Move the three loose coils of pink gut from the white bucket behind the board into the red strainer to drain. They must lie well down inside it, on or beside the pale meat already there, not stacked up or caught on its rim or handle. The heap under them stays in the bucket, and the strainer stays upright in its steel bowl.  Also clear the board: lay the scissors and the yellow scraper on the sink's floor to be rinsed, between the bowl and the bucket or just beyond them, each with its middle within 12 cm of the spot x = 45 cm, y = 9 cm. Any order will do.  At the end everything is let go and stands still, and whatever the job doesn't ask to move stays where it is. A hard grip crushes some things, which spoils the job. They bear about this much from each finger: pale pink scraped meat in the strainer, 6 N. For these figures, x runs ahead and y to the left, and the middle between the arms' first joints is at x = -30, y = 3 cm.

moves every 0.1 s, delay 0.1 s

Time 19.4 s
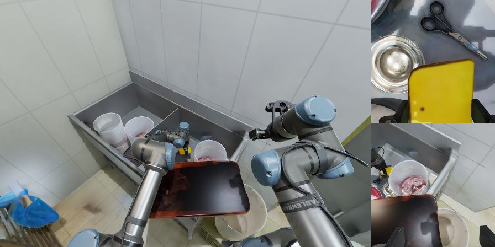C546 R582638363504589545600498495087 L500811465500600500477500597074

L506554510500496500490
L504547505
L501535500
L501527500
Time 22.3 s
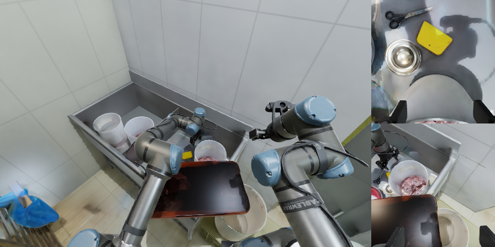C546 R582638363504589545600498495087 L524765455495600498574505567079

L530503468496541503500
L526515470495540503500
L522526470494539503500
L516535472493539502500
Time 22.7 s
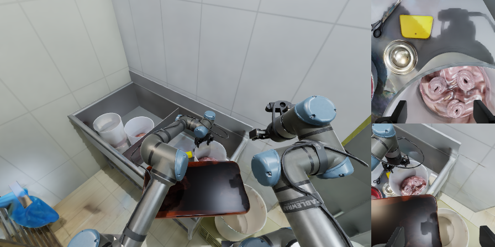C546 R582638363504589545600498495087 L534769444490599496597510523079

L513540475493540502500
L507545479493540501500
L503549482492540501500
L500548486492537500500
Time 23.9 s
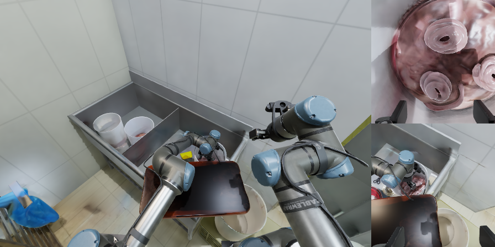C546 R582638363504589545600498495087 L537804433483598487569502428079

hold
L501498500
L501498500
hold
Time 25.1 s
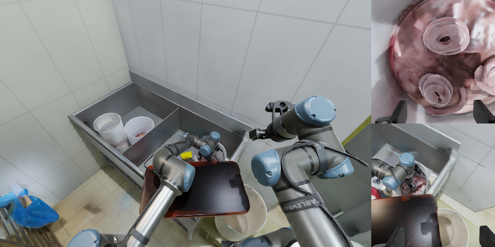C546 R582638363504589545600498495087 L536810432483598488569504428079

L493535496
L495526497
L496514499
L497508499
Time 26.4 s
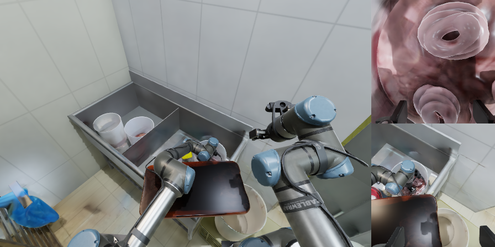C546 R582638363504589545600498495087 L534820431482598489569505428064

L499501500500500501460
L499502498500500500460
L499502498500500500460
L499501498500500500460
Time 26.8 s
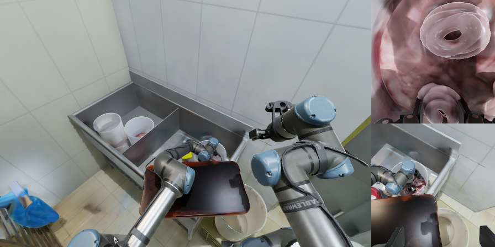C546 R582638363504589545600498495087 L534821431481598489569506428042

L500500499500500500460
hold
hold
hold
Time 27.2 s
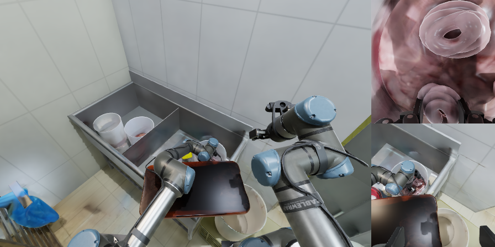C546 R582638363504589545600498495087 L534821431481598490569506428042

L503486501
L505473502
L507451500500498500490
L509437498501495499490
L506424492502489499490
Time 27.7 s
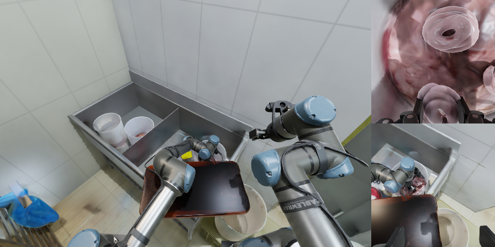C546 R582638363504589545600498495087 L535808431481598489570505429042

L503420489502485499490
L498417489502479499490
L495416493501475500490
L481420498500468501490
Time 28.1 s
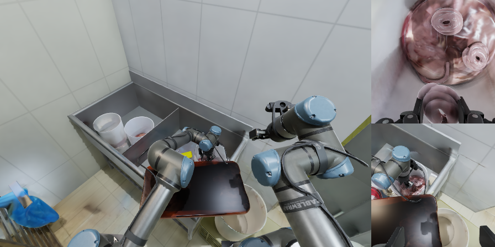C546 R582638363504589545600498495087 L535780427485598487585506448042

L469425501499465502490
L447448500499463503490
L434465497498463503490
L425495494498465504490
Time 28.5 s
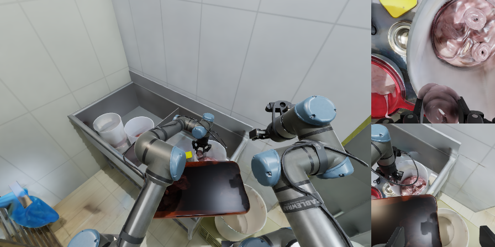C546 R582638363504589545600498495087 L518760426489597478599509490042

L426509494498467504490
L429528494498471505490
L431534494498473504490
L436542495498475505490
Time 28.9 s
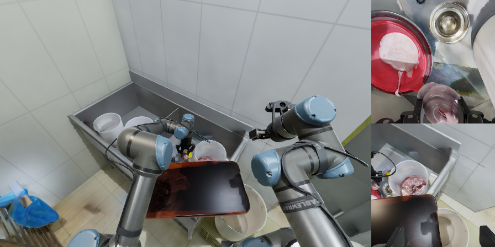C546 R582638363504589545600498495087 L492768422493596472595515527042

L437545495498475505490
L440549495497476506490
L439553492497477505490
L443555492497479506490
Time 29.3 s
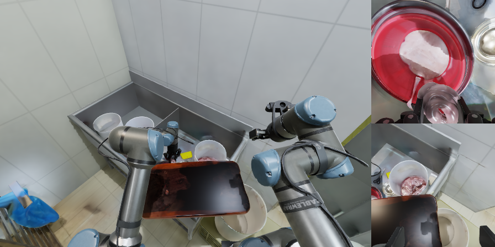C546 R582638363504589545600498495087 L470785419496594467581522554041

L445557491498481505490
L456557490498485505490
L463556488498488504490
L478549487499493503490
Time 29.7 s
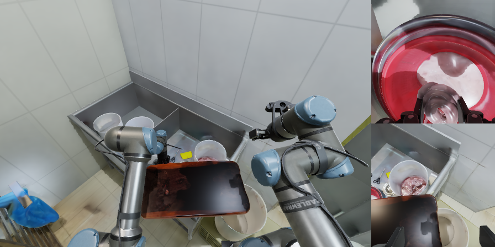C546 R582638363504589545600498495087 L453805414498593463567529568041

L487543486500496501490
L496532488
L498525491
L500512496
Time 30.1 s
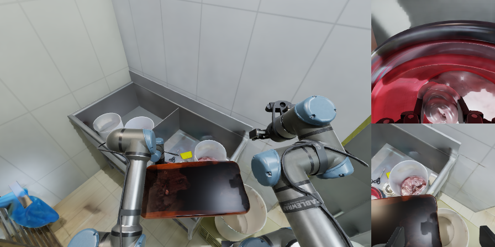C546 R582638363504589545600498495087 L450819410498593463565529571041

L500505498
L500499500500500500519
L500499501500500500519
L500499501500500500519
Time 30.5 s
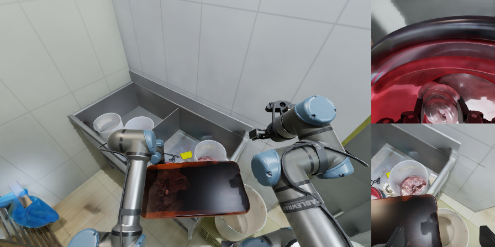C546 R582638363504589545600498495087 L450820409498593463565529570046

L500499501500500500514
hold
hold
hold
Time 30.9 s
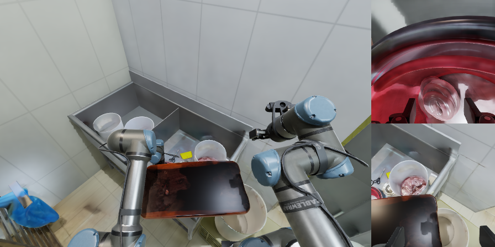C546 R582638363504589545600498495087 L450820409498593463565529570060

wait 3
L501488505
L501477508
L507460514501498501500
L513452516502496502500
L529444516504490504500
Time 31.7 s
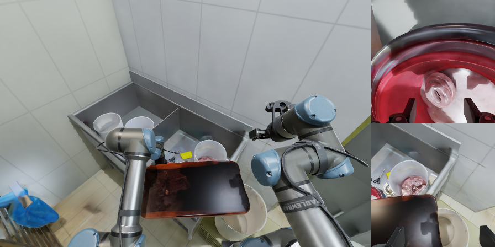C546 R582638363504589545600498495087 L451808413498593464563530572060

L540443515505485505500
L551445512507481506500
L554448511508480507500
L558452509509478507506
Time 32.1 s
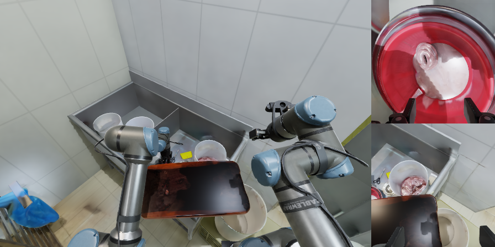C546 R582638363504589545600498495087 L467788419498596470544527586060

L560454508509477507506
L562457508509475506507
L563458508509475506500
L565462509509474505500
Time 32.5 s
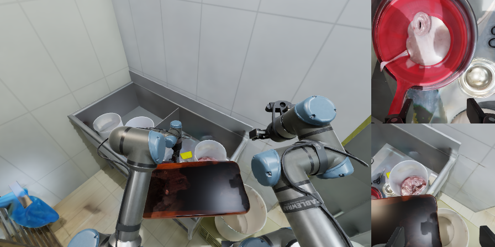C546 R582638363504589545600498495087 L489772423497598480513520597067

L566465510509475505500
L569473511509474504500
L571480511509473504500
L572500510507471502506
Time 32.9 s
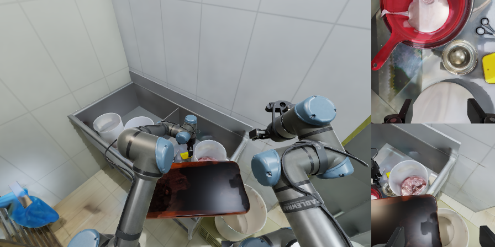C546 R582638363504589545600498495087 L513761429496599491480508598067

L571513511506470502506
L563535513504470500509
L556547514504470500500
L543561515502471499500
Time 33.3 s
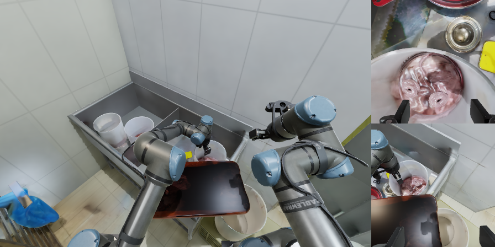C546 R582638363504589545600498495087 L536769435497600496445502584076

L538566515502471499500
L527567515501474498500
L523564513501477497500
L516556510500481497500
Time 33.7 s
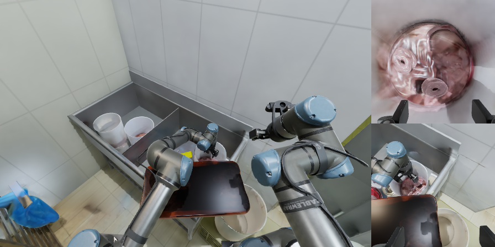C546 R582638363504589545600498495087 L547791441500600498421502561076

L513550509499483497500
L509539506499488498500
L506532504499491498500
L502519501499495499500
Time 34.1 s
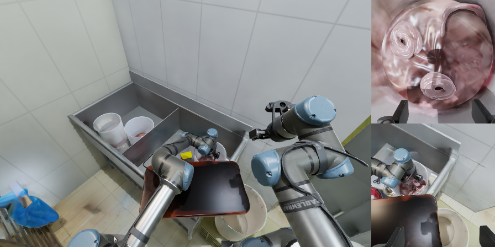C546 R582638363504589545600498495087 L551805444504600498412505547076

L500510500
L499504499
L499504499
L499504498
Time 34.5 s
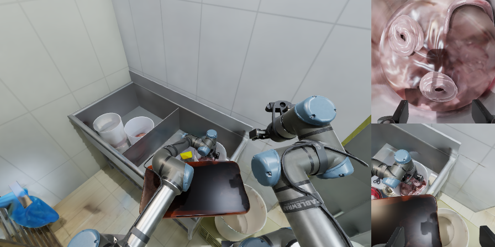C546 R582638363504589545600498495087 L551807445505600498411505545076

L499504498
L499502498
hold
hold
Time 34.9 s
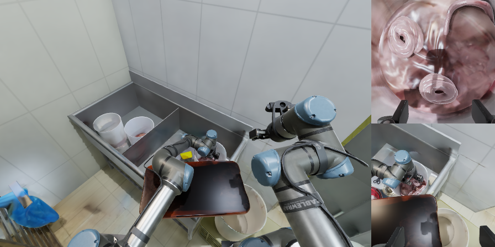C546 R582638363504589545600498495087 L551808444505600497411505545076

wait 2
L500510500
L500520499
L501529499
L501530498
L501525498
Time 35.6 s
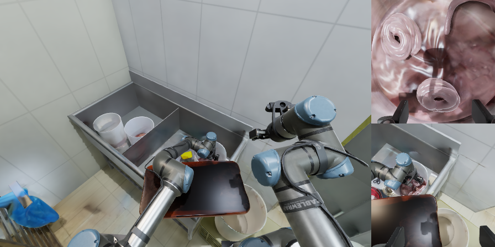C546 R582638363504589545600498495087 L551816445505600498411505544076

L501521498
L501511499
L501506499
L500501498
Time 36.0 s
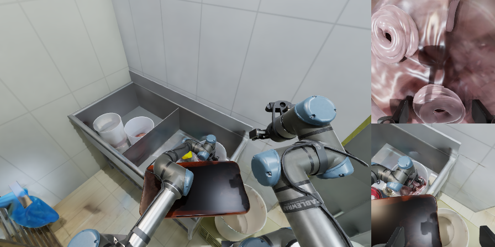C546 R582638363504589545600498495087 L551821444505600497411505544076

hold
L500500499501500500460
L500500499501500500460
L500500499501500501460
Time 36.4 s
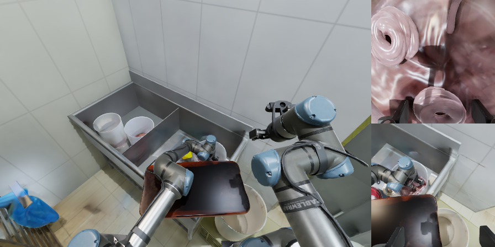C546 R582638363504589545600498495087 L551822443505600498411505544060

L501498501500500500460
L500500500500500500460
L499503499499500500460
L498503499500500500460
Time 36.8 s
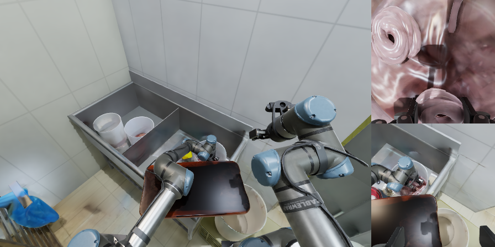C546 R582638363504589545600498495087 L552821444505600498411505545052

hold
hold
hold
hold
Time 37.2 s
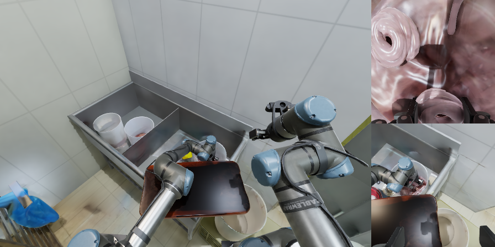C546 R582638363504589545600498495087 L551821443505600498411505545052

L500487501
L499475502
L499455500499500501490
L499443499499499501490
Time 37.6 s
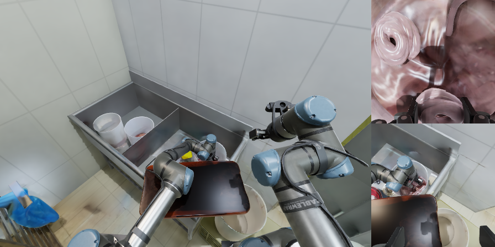C546 R582638363504589545600498495087 L551814444504600498411505544052

L496431493498497502490
L494427489498495502490
L486425486496495501490
L480427486496496500490
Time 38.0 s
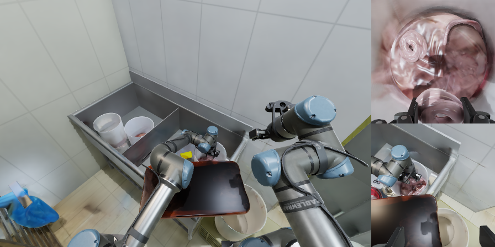C546 R582638363504589545600498495087 L548790440502600494409504540052

L469432485495496499490
L463434486495496499490
L453442484494496499490
L447448484494496498490
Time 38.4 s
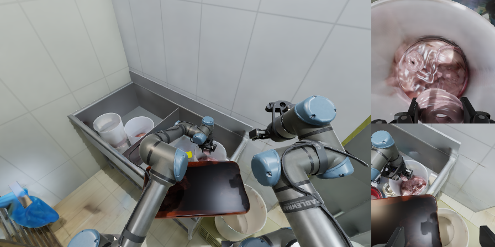C546 R582638363504589545600498495087 L536766434504599488407508535052

L437466483494496498490
L432479483493496498490
L430502484493497498490
L432515485494497497490
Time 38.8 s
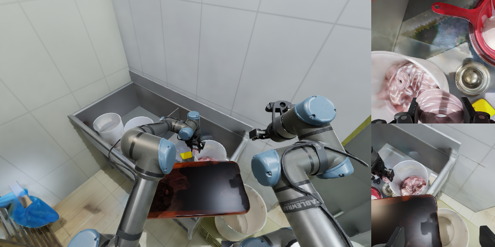C546 R582638363504589545600498495087 L512758427507598479405513530052

L435531485495497497490
L438536485496497497490
L442543485496497498490
L444546484496497498490
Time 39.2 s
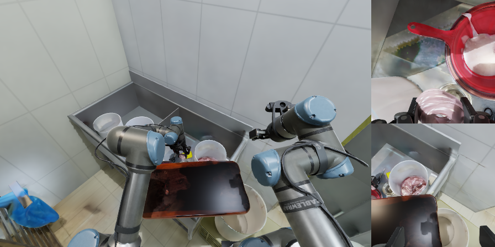C546 R582638363504589545600498495087 L489770421512596474405518525052

L448552486496498498490
L449556487497498498490
L458561497498499498490
L464564504498499498490
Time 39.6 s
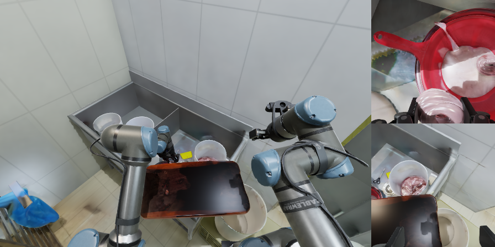C546 R582638363504589545600498495087 L471789416515595471405521522052

L479563510499500498490
L488559510
L500550502
L503543495
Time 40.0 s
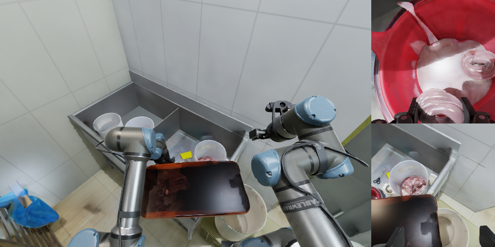C546 R582638363504589545600498495087 L465811419516594470405523522052

L505531491
L505524493
L503512496
L502506498
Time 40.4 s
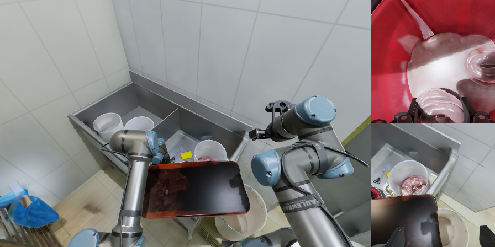C546 R582638363504589545600498495087 L467820416516594470405523522052

L501500500500500499518
L501500500500500499518
L501500499500500499518
L500501499500500500514
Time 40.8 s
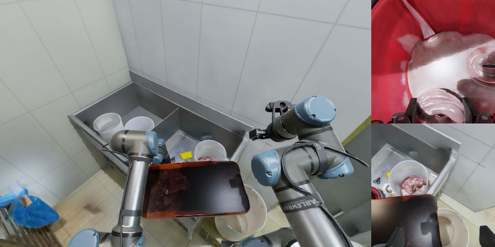C546 R582638363504589545600498495087 L467820417517594470405524522069

hold
hold
hold
L498488504
L496475508
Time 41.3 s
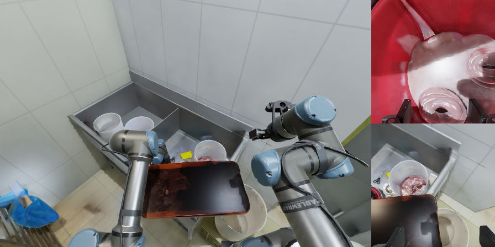C546 R582638363504589545600498495087 L467820416517594470405524522070

L500454513
L504443514
L519434511500499501500
L530432507499499502500
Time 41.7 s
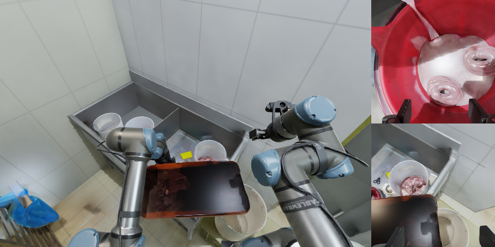C546 R582638363504589545600498495087 L468801421517594470405524522070

L542432504499498502500
L545433504500498502500
L551438501500497503500
L555441501500497503500
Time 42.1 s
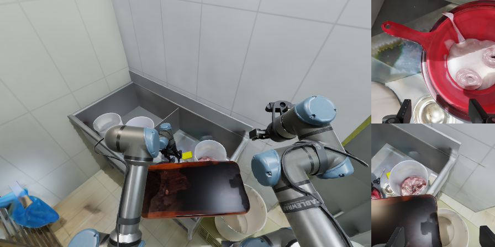C546 R582638363504589545600498495087 L484778422515594469404521519070

L560448501499497504500
L563453501499496504500
L569463501499495506500
L572472501499494506500
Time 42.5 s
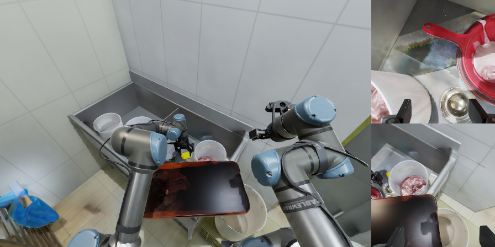C546 R582638363504589545600498495087 L506761424511594469402516513070

L575491500499493507505
L575504501498492507505
L568529499498491506506
L560544499498492505500
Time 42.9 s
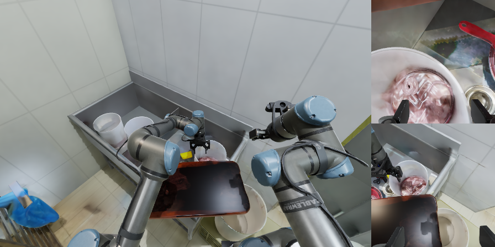C546 R582638363504589545600498495087 L533761426506594467400508504075

L544562497497493503500
L536568497497494502500
L524571496497494501500
L520568496498495501500
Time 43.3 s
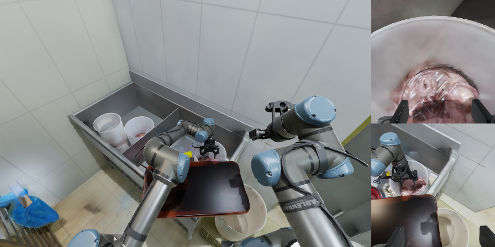C546 R582638363504589545600498495087 L547784425507593465400505495076

L514558498498496500500
L511551498498497500500
L508539498
L506531498499498500500
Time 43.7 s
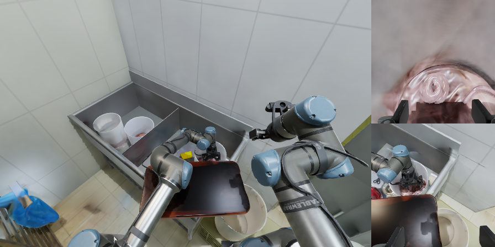C546 R582638363504589545600498495087 L552804425508593463401505490076

L503517498
L501507499
hold
hold
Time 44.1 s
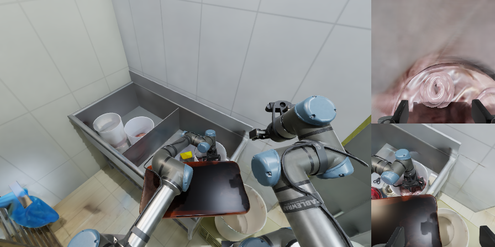C546 R582638363504589545600498495087 L552808424509592463401505489076

L501509496
L502518492
L503527488
L502529487
L502524489
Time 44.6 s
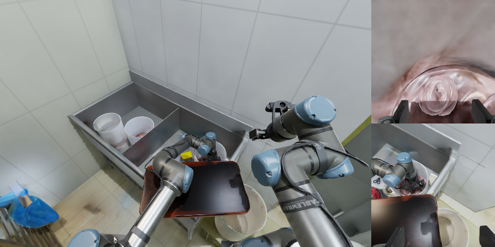C546 R582638363504589545600498495087 L553815421509593463401505489076

L501519492
L501510495
L500505498
hold
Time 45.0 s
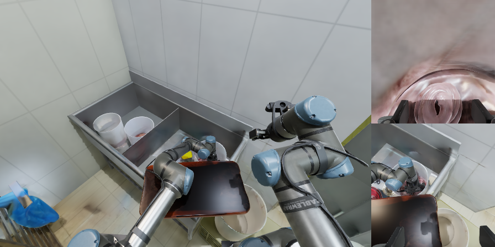C546 R582638363504589545600498495087 L554820419508592463401505489076

hold
L500500499500500500460
L500501499500500500460
L500500499500500500460
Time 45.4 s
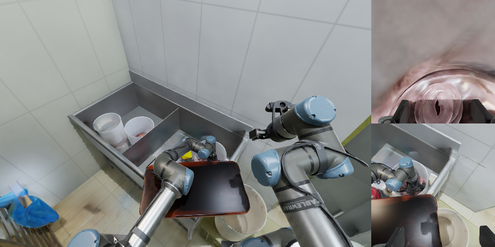C546 R582638363504589545600498495087 L553820419508592463401505489060

L501499501500500500460
L501499500500500500460
L501499501500500500460
L500501499500500500460
